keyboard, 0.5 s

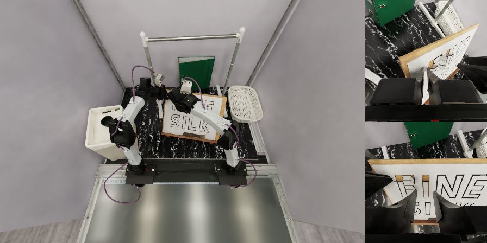R 1 678 555, 13 52 84, 98 3 -17, 36. L -105 705 619, 77 43 48, 64 -48 -60, 4. Camera 959, -2 86 51, 100 2 0

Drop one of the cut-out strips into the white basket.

R> f1
